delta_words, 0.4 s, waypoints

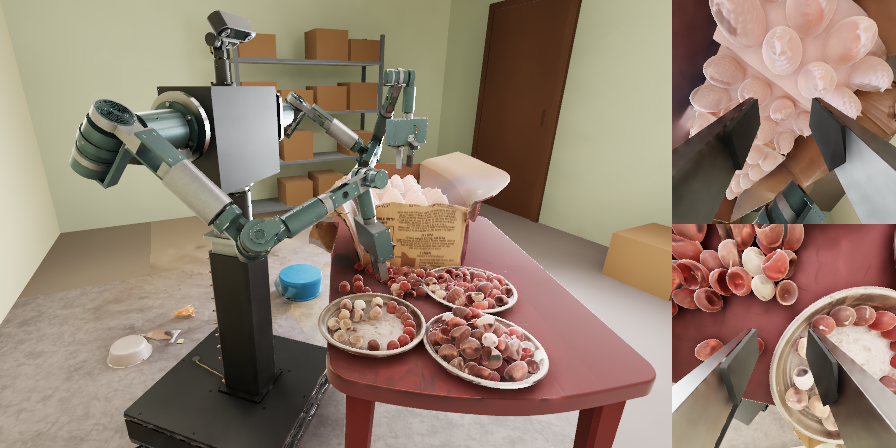R 125 485 937, 23 97 4, 29 -3 -96, 38. L 238 251 1296, 0 100 0, -82 0 -57, 40. Camera 578, 0 34 94, 100 0 0

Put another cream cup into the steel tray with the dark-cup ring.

R right 11 down 20 away 33 tipaway 2 cw 7 tipright 2 close 1 L right 0 close 1
